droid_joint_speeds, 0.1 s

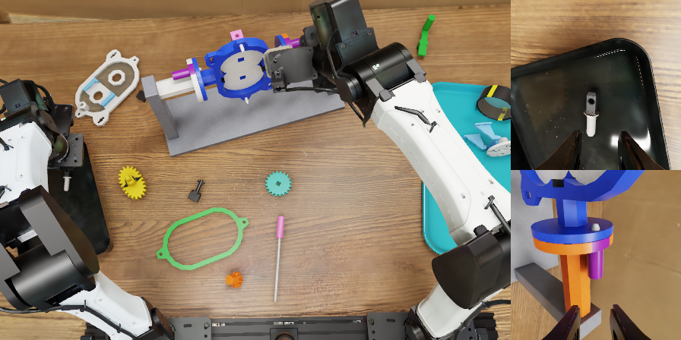R joints 25 105 104 -46 7 -82, 468 -51 278, 68 17 -71, 68 20 71, 21. L joints 27 108 77 -45 -9 24, 350 452 89, 15 24 -96, 6 -97 -24, 25. Camera 30 42 908, 33 2 -94, -2 -100 -2

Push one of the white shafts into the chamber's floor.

[0.00, 0.00, 0.00, 0.00, 0.00, 0.00, 0.78, 0.01, -0.01, -0.01, 0.00, 0.02, -0.01, 0.74]
